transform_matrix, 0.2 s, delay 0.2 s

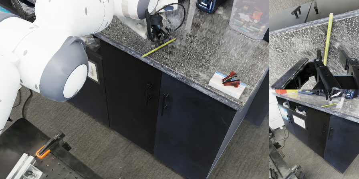R 812 100 54, 20 -5 -98, 18 98 -1, 35. Camera 109 -378 822, 48 40 -78, 64 -77 0
matrix: -0.964 0.176 0.198 0.812 0.170 0.984 -0.049 0.100 -0.204 -0.013 -0.979 0.054; gripper: 0.035

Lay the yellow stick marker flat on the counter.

matrix: -0.964 0.171 0.204 0.818 0.166 0.985 -0.042 0.102 -0.208 -0.006 -0.978 0.053
